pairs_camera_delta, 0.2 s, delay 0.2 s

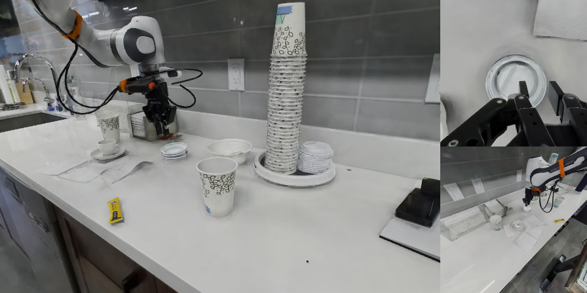R -195 -50 869, 8 94 33, -83 -12 54, 29. Camera 341, -5 -94 -34

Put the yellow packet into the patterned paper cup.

position x=-20 y=+48 z=-139 rotation rx=+4.1 ry=-22.7 rz=-7.5 grip=+9
